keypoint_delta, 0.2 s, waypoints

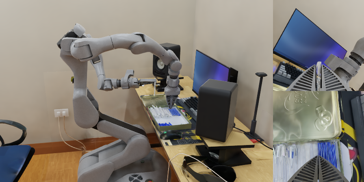R 233 780 1815, -2 98 21, 99 0 12, 0. L 127 626 1919, 98 -11 -14, -18 -57 -80, 11. Camera 819, 0 34 94, 100 0 0

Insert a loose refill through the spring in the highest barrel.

R499505500500501501500500501 L500500500502506509498494491
